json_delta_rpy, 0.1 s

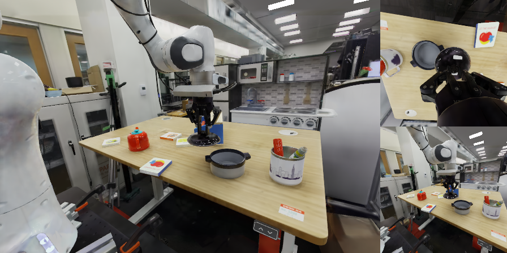R 490 -132 132, 0 4 -100, -8 100 4, 30. Camera -24 -431 331, 79 55 -28, 55 -83 -8

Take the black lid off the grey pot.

{"arm": {"position": {"x": 2.1, "y": 12.3, "z": -7.6}, "rotation": {"roll": -0.1, "pitch": -0.1, "yaw": -0.1}, "grip": 0.00}}
